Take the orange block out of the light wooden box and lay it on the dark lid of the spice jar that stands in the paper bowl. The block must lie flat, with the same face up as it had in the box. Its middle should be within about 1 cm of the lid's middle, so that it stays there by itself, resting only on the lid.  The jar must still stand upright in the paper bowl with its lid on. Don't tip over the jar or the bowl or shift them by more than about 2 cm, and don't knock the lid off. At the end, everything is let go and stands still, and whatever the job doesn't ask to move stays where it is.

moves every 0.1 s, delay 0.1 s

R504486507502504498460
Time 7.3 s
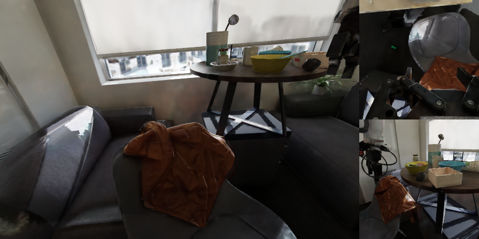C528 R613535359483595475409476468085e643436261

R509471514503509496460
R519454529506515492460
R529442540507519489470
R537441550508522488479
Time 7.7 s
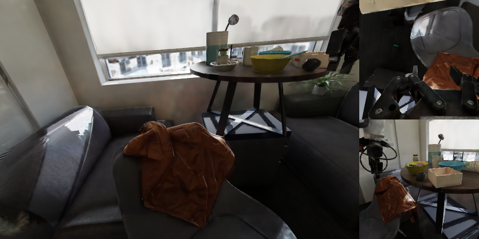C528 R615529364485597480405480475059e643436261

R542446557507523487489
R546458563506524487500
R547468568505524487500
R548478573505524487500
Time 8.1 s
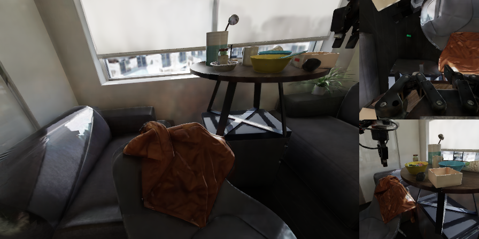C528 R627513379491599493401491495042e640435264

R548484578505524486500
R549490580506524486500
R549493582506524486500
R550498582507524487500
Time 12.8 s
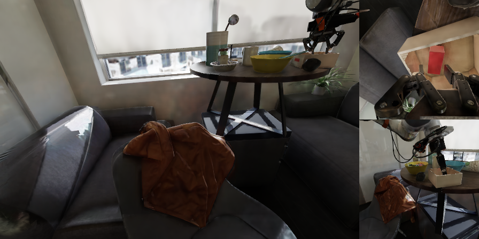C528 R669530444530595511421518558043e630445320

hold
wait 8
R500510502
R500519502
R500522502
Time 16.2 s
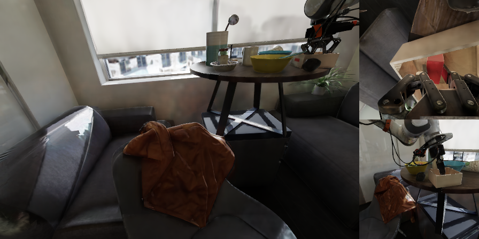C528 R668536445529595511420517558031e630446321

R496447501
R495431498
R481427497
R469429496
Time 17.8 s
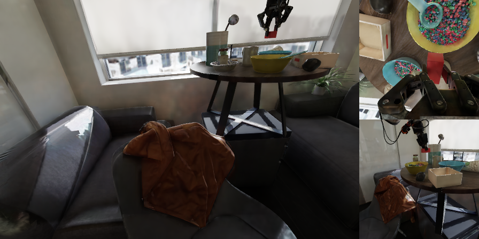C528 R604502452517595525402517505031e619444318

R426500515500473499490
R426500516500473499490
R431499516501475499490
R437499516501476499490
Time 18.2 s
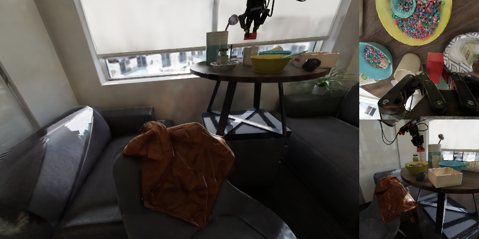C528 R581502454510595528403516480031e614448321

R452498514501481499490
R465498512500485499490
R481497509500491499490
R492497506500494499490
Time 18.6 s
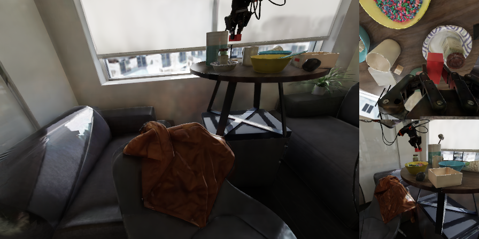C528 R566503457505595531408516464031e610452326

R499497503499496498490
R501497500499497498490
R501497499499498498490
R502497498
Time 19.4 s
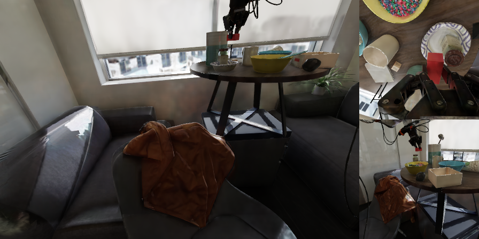C528 R564502458505595530410517460031e609454328

hold
hold
hold
R502499500
R502499500
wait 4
R490500496500500501490
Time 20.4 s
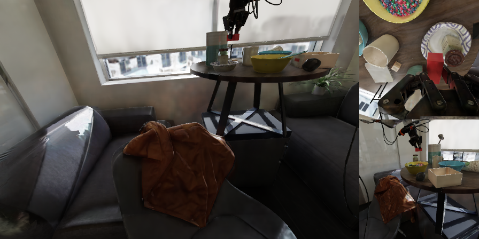C528 R564502458505595530410518460031e608454328

R479500492499500502490
R480500492
R477503491499501503490
R478506493499501504490
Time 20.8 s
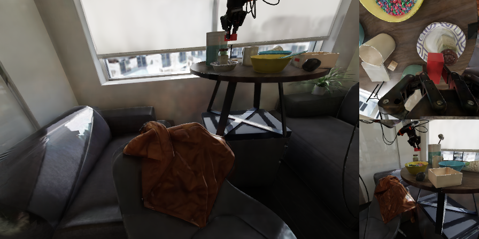C528 R560502457505595530411517459031e607454327

R478508493499502504490
R483508495499502504490
R487511497499502504490
R491513498499502504490
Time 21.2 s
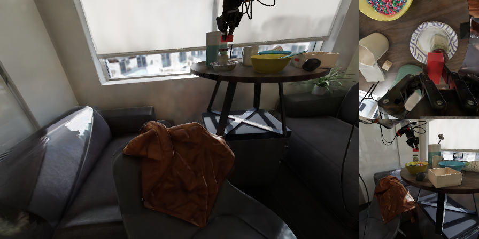C528 R556503455504595530411517458031e606454327

R493514499499502504490
R493514499499502505490
R492514498500502505490
R492514498500502505490
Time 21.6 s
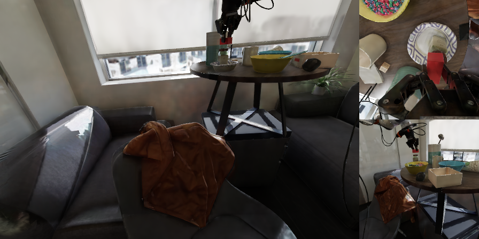C528 R555506455504596528411516458031e606455328

R493513498500502505490
R494510497500502505490
R494508498500502505490
R495505498500502504490
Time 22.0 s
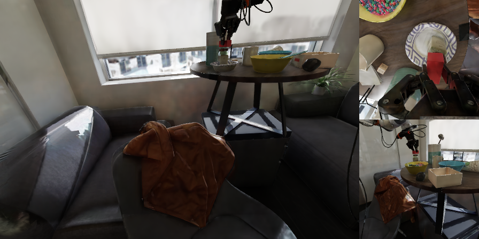C528 R554508455503596528411515458031e606455328

R495504498500502504490
R496504498500502504490
R496504498500502504490
R497503498500502504490
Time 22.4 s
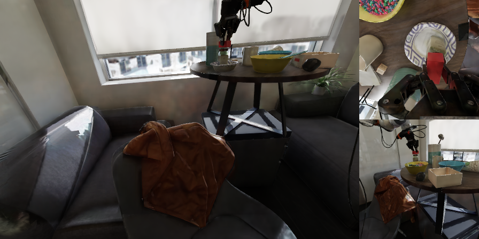C528 R554509455502596528410514458031e606455328

R499502497
R500500497
R501499496
R501499496
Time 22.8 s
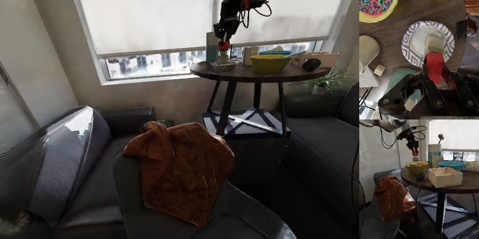C528 R553510455500596528409512460031e606454328

R501499497
R501499498
hold
hold
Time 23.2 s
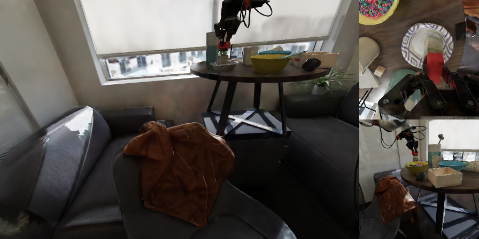C528 R553510454500596528409511460031e607454327

hold
hold
hold
R500500501500500499521
R500500501500500499521
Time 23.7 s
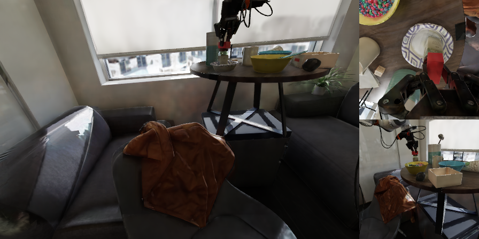C528 R553510454500596528409511460030e607454327

R500500501500500499521
R500500501500500499515
R500500501500500499507
hold
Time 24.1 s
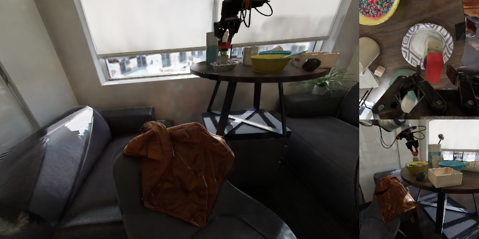C528 R553510454500596528409511460052e607454327

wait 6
R500486498
R500472494
R500458490
R501449486
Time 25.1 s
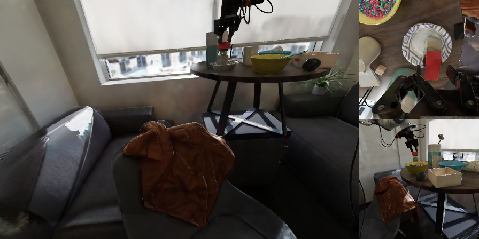C528 R553506453500596528409512460052e606453326

R502455486
R502464488
R502479493
R502491497
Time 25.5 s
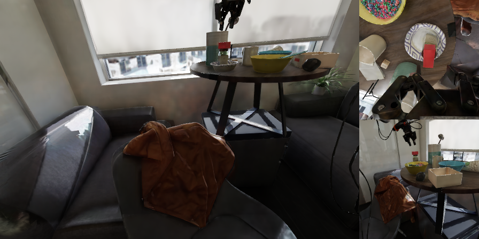C528 R552493450500596528409512460052e606452325

R502499499
R502501500
hold
hold
hold
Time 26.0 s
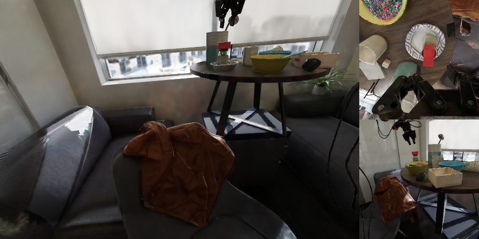C528 R553491449500596528409512460052e607452325

hold
hold
hold
hold
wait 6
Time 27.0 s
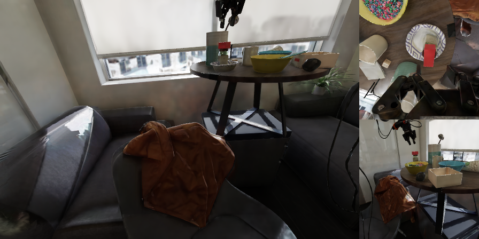C528 R553491449501596528409512460052e606452325

hold
hold
hold
hold
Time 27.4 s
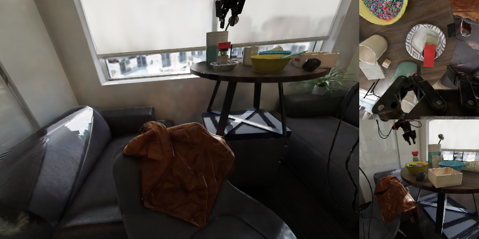C528 R553491449501596528409512460052e606452325

done
